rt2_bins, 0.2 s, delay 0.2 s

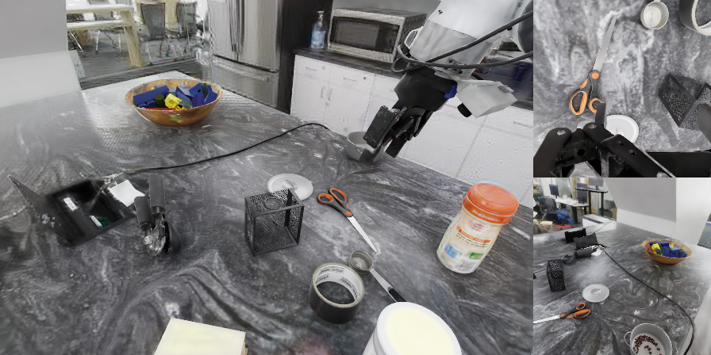R 452 88 206, 23 8 -97, 31 94 15, 83. Camera 385 581 473, 42 -70 -58, -84 -54 4

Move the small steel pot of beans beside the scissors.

0 134 112 126 127 131 118 41
